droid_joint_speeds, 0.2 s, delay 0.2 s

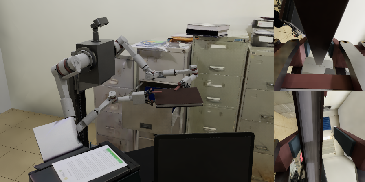R joints 117 -69 -139 -118 -29 44 -28, 506 -67 389, 92 38 8, -3 -14 99, 57. L joints -137 -97 90 -55 -79 103 -13, 587 45 392, -28 -95 -15, 0 -15 99, 28. Camera 902 -1615 1007, -32 88 -34, 94 34 0

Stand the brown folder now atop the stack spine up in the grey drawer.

[-0.59, 0.32, 0.02, -0.46, -0.38, -0.25, 0.21, 0.28, 0.00, 0.00, -0.01, 0.00, 0.02, 0.00, 0.02, 1.00]
